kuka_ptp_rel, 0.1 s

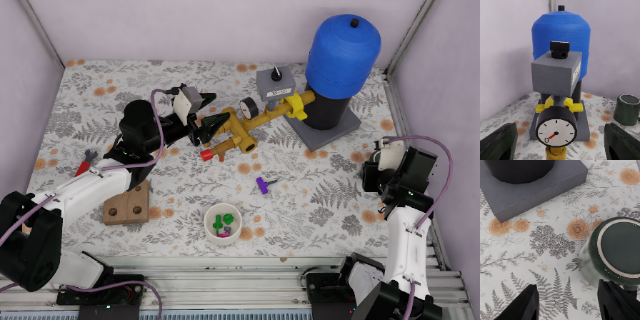R joints -24 52 35 -28 -17 -18, 271 -376 158, 74 -2 -68, 0 -100 3, 39. L joints -29 81 48 34 30 -1, 342 22 308, 52 -85 1, -85 -52 1, 60. Camera -161 4 956, 49 -4 -87, -1 -100 4

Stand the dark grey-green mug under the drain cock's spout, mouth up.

R: PTP_REL {A1 -3.33, A2 1.27, A3 -1.11, A4 0.98, A5 -1.58, A6 -2.21}
R: GRIP(39.8)
L: GRIP(60.3)
